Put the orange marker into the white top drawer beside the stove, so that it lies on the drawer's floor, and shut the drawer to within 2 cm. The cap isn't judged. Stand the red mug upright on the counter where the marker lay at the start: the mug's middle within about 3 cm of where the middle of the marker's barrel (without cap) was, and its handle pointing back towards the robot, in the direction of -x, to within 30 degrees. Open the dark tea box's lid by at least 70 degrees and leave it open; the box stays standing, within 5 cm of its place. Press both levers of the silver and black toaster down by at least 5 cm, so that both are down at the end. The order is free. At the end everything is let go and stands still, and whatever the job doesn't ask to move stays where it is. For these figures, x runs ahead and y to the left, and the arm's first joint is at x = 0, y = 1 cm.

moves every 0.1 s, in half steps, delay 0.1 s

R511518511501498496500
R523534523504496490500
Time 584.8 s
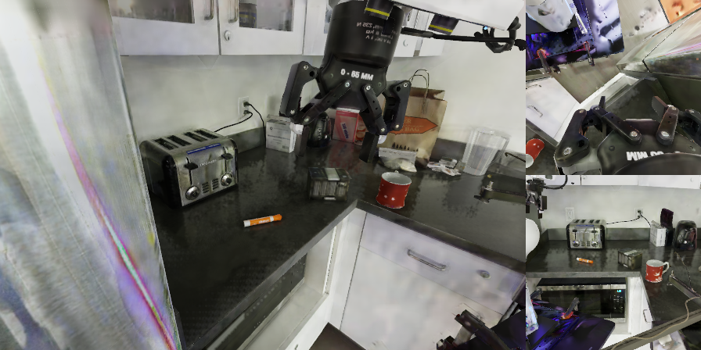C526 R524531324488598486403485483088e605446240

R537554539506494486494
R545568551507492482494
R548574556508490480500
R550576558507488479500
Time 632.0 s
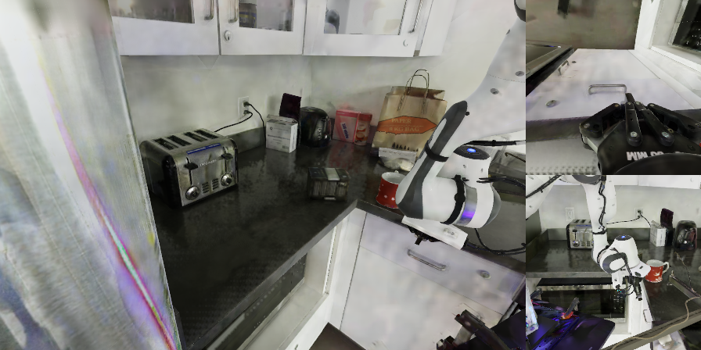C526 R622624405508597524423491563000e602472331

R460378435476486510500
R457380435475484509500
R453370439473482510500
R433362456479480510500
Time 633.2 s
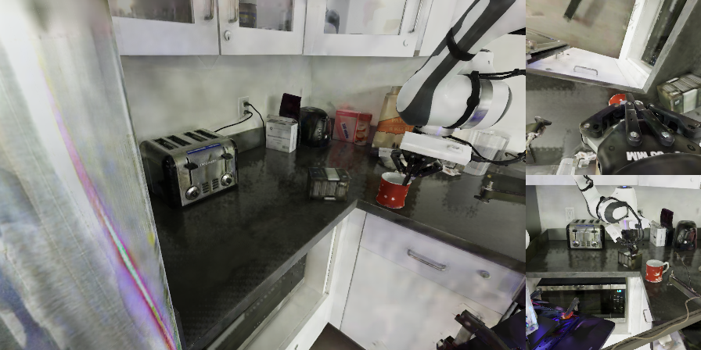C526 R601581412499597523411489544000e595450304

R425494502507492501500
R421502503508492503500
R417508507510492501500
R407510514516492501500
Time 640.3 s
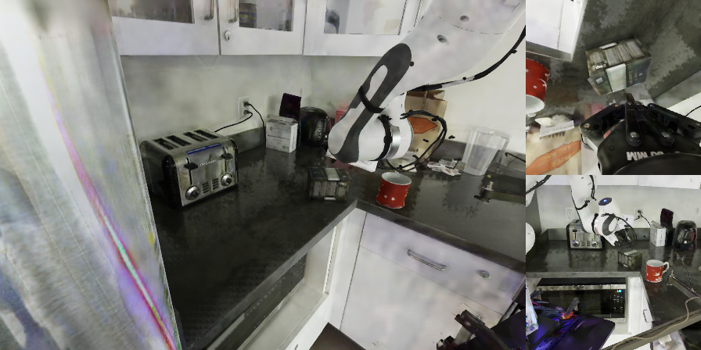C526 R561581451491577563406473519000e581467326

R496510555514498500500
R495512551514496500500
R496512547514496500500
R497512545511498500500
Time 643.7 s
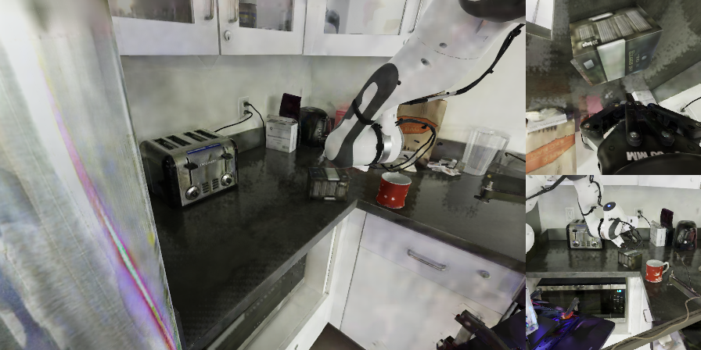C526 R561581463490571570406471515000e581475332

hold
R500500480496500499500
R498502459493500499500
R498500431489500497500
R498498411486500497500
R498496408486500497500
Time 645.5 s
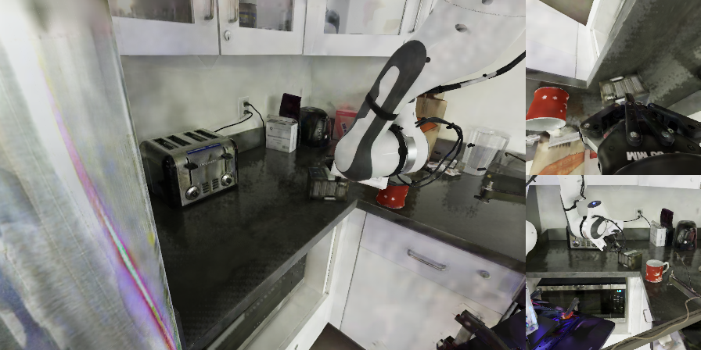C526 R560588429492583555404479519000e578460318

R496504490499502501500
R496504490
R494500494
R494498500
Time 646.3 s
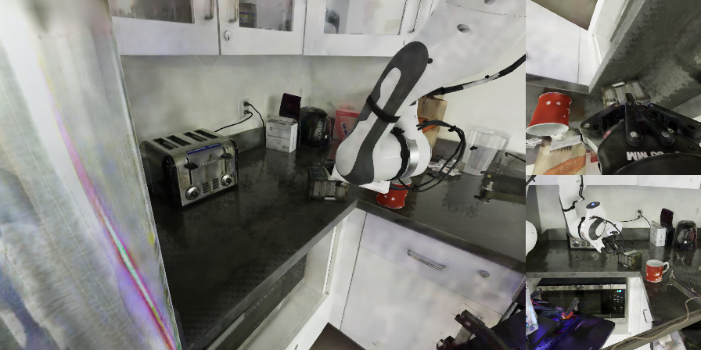C526 R560590425492584553404479520000e578460318

R496494507
R496496507
R496498507
R497498506
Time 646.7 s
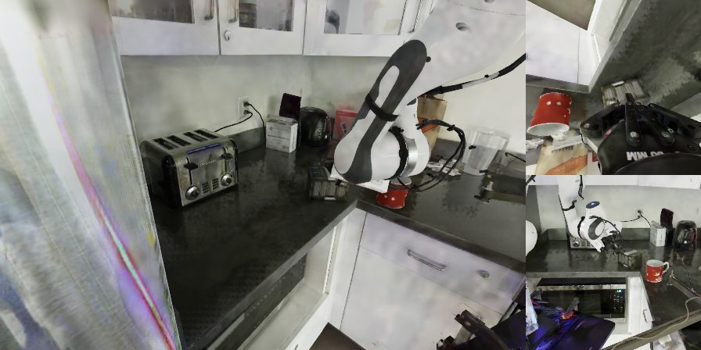C526 R559589426492584553405478521000e578460317

R499500507
R499500507
R500500506
R499502504
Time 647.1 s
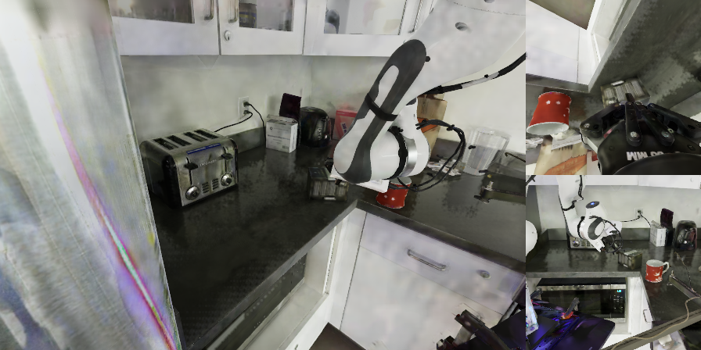C526 R559589426492584554405478520000e578460317

R499502504
R499502504
R501502504
R501504504
R501504504
R501504501
R501504501
R501504501
R500504503
hold
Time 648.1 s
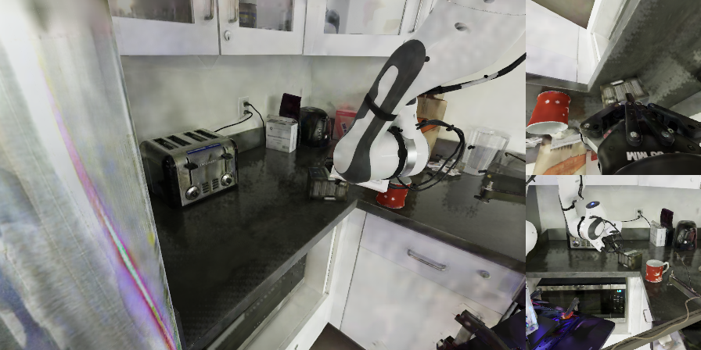C526 R559589426492584554405478520000e578460318

hold
hold
hold
hold
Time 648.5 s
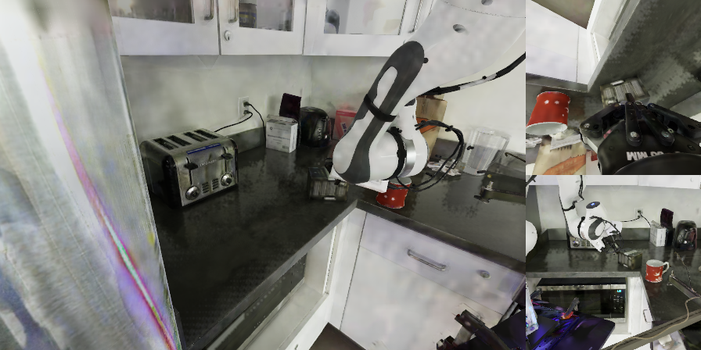C526 R559589427492584554405478520000e578461319

R501518510
R501538521
R502562538
R502580552
R502572549
R500556554
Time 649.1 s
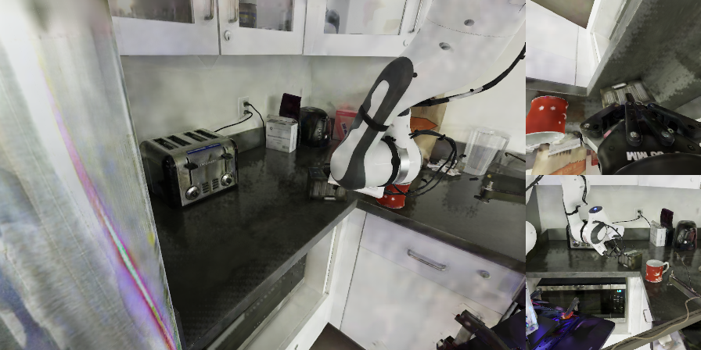C526 R560598431492584554405478521000e578467324

R499536555
R496518555
R496506552
R496490538
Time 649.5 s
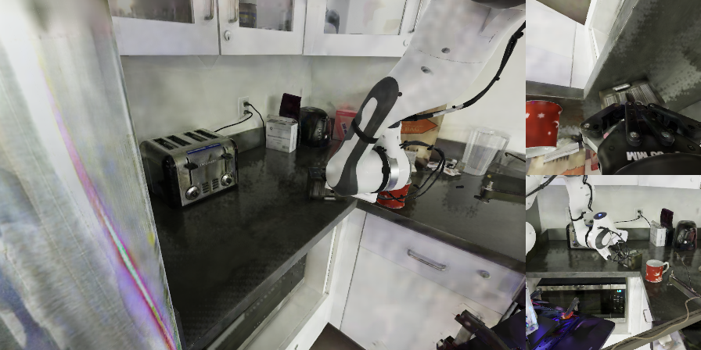C526 R560602437492583555405477521000e578473330

R496478524
R497468511494498497500
R497458503494498497500
R500448500
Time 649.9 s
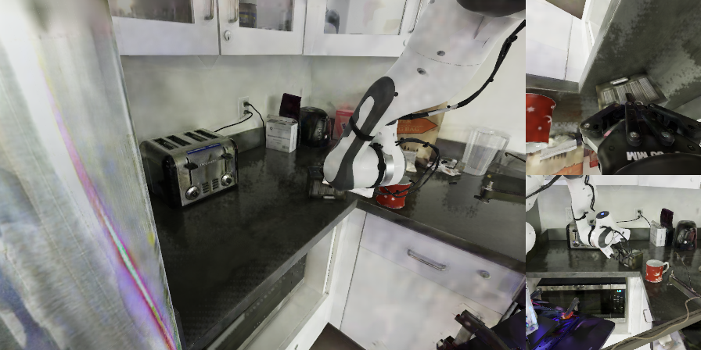C526 R560600443492582556405477521000e578473331

R501438499497498497500
R503430511501498499500
R506426525507498499500
R507432544510498499500
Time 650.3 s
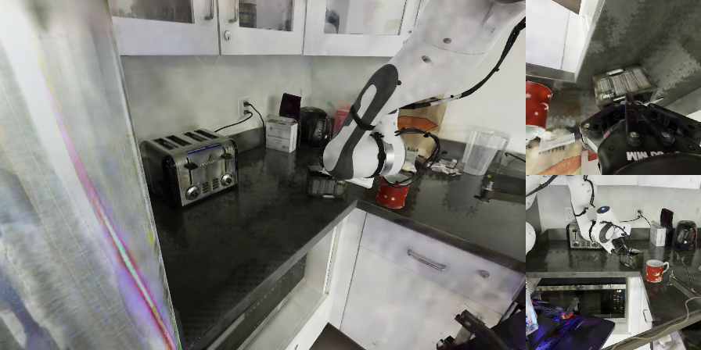C526 R559593446491581558405475520000e579471329

R510440555511498500500
R507456547508498500500
R504470547508498500500
R502482544508498500500
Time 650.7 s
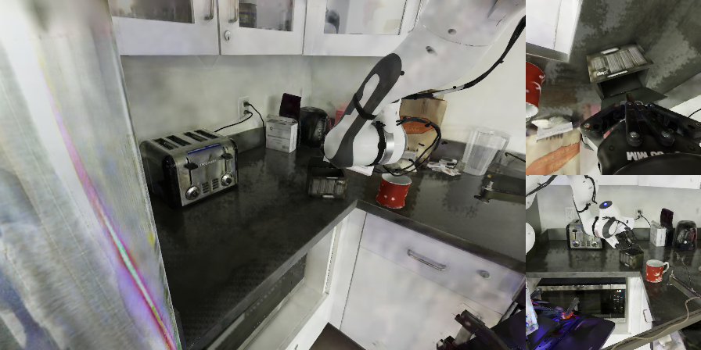C526 R560583454491576564405473519000e580471329

R499490544508498500500
R496494541508496500500
R496498535507496499500
R496498530506496500500
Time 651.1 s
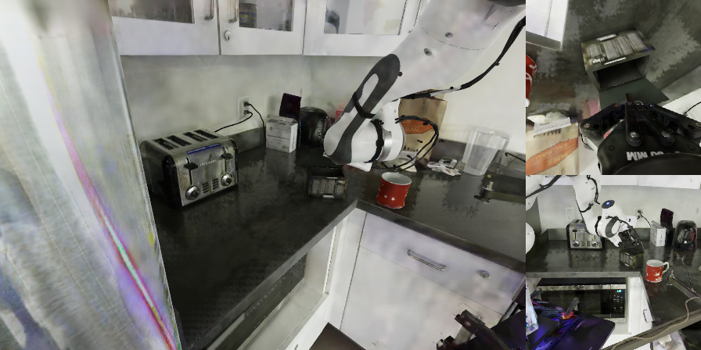C526 R561582459490574567406472518000e581472330

R496498527506498500500
R496496527506498500500
R497496525506496500500
R496498524506496500500
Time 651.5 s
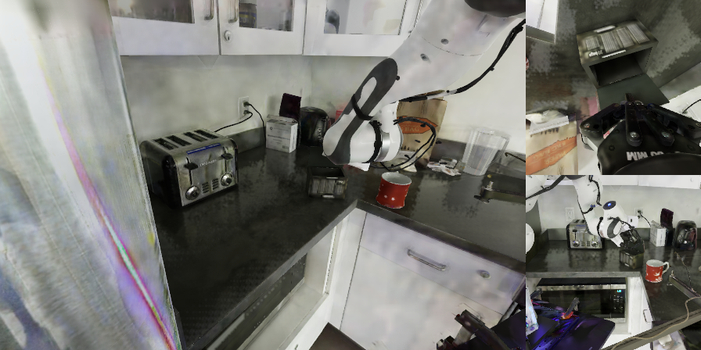C526 R561581462490572568406471517000e581474332

R496498521
R496500516
R496500510
R494498506
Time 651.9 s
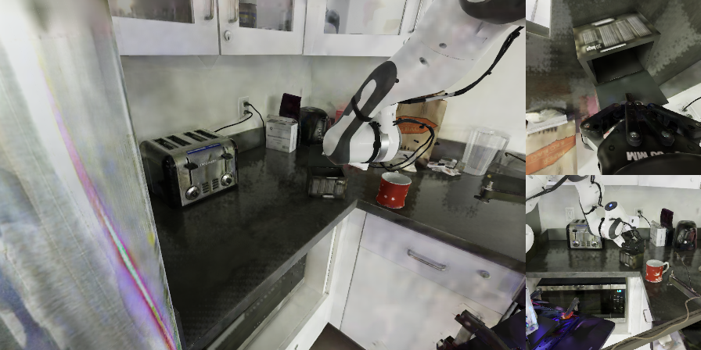C526 R561581464490571569406470517000e582476333

R496498504
R494498503
R497498503
hold
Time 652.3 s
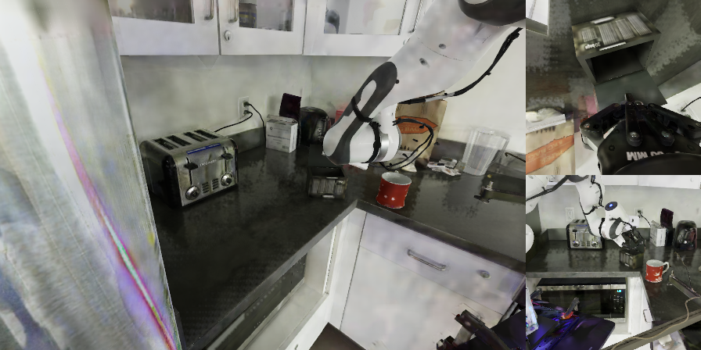C526 R561581465489571570406471515000e582476333

hold
hold
hold
hold
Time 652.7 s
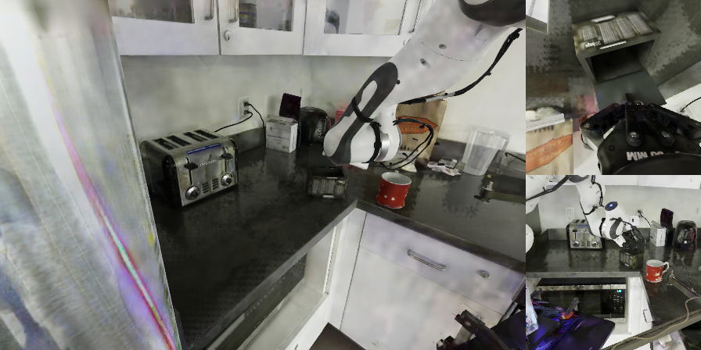C526 R561581465489571570405471514000e582476334

R499498487494496497500
R497494475490490493500
R506490455483480489500
R517484438474472483500
R538482428469464477514
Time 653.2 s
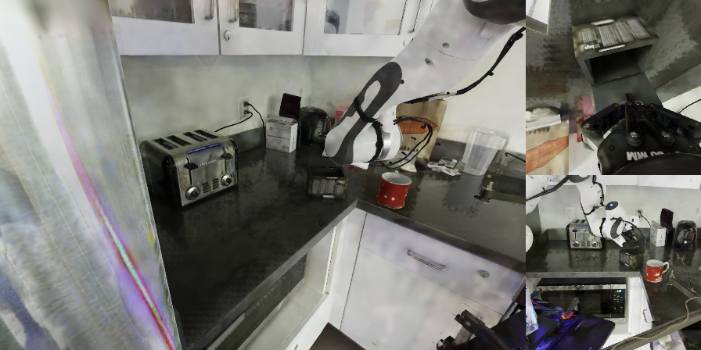C526 R559582463486574566404474509000e587475333

R553480421466460475505
R568486421465456473508
R575496422465456473500
R575504425465454473510
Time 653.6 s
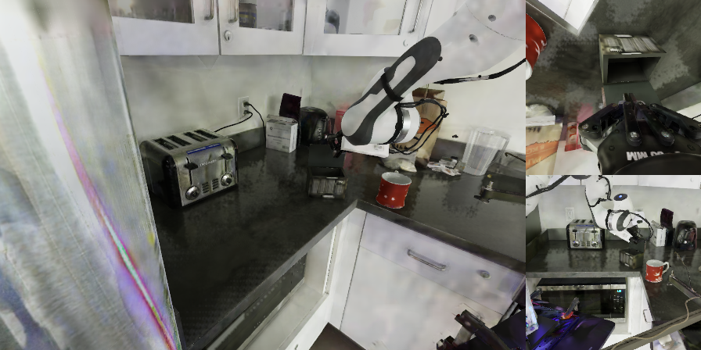C526 R567580458484583554402483496008e598471330

R573508429465454473505
R569508433466452475509
R568506440466452475505
R568504446467452476509
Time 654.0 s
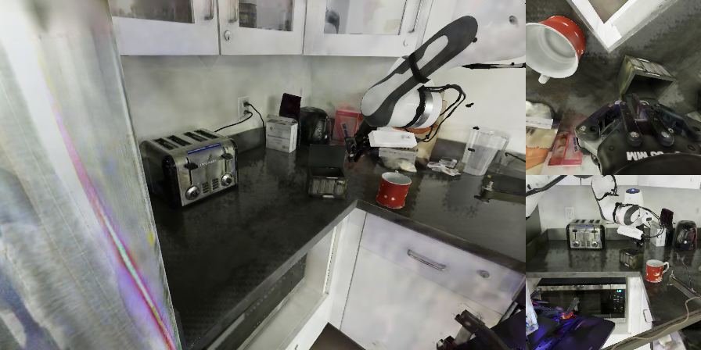C526 R579581451485592537403493478019e607468327

R569504447467454476505
R566504450467454476509
R558504456470458479505
R544504464474464483500
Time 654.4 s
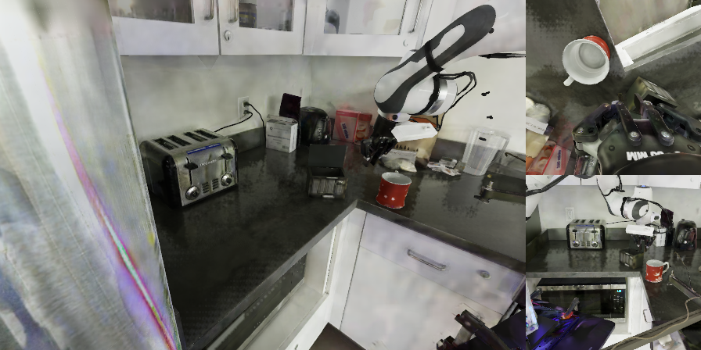C526 R593582444491598518410500457032e611468326

R534506472477470489505
R528508474479472490505
R524510476482476490500
R520508480483478492500
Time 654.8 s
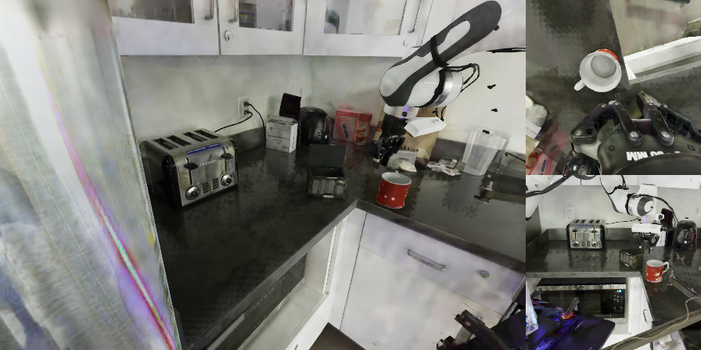C526 R599582441495599510415501447036e612469326

R517506480484482493500
R511504483489484494500
R511504483489486494500
R511504483489484494500
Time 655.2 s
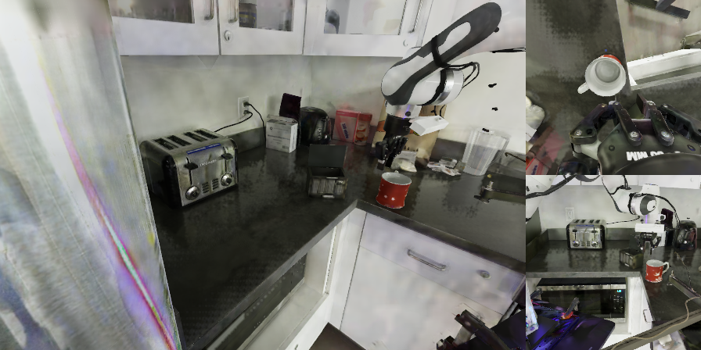C526 R601583441497600506418501443036e613470327

R513504482487484493500
R508504483489486494500
R504502484490490496500
R500502486492492497500
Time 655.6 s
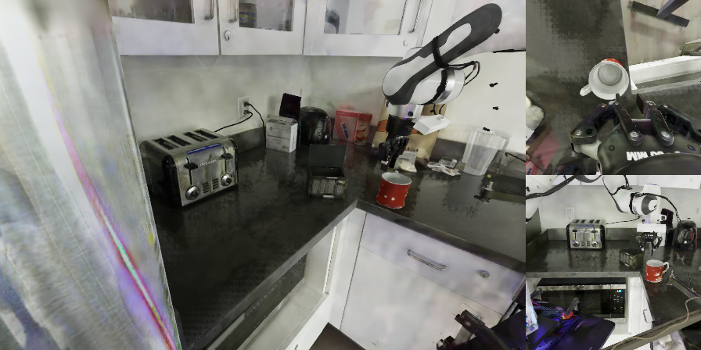C526 R603583440499600504420501440036e613471327

R497502486492492497500
R496502487493492499500
R496500487493492499500
R494500492493494499500
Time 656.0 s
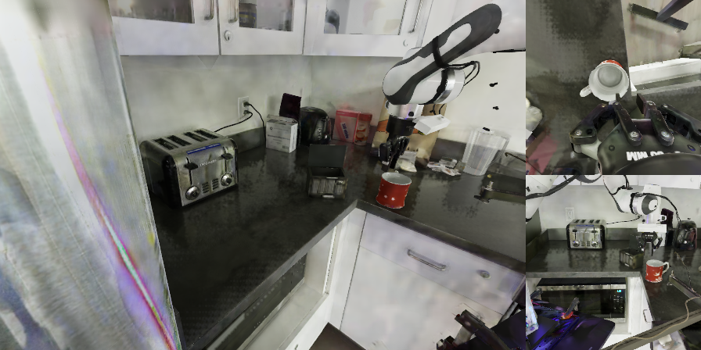C526 R604584439500600502421501438036e613471328

R494500494
R494500497
R496500499
hold
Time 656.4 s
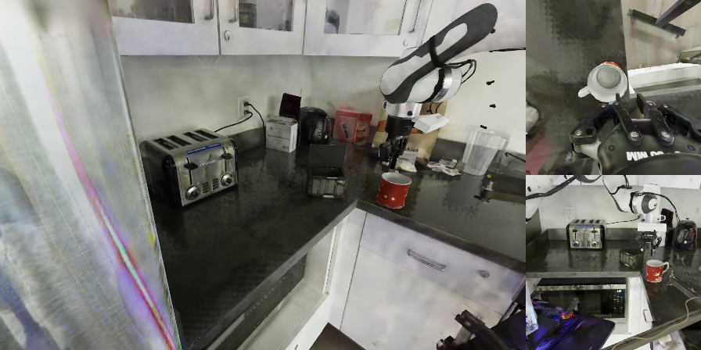C526 R603584438501600500422500437036e612471328

hold
hold
hold
hold
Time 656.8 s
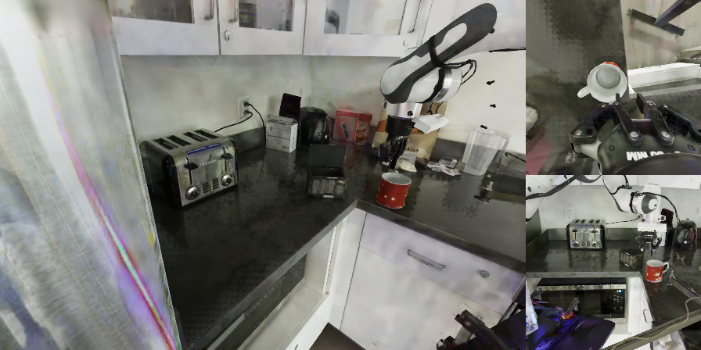C526 R603584438500600499422500437036e612471328

hold
R510518487
R521534476
R521534476
R517546477
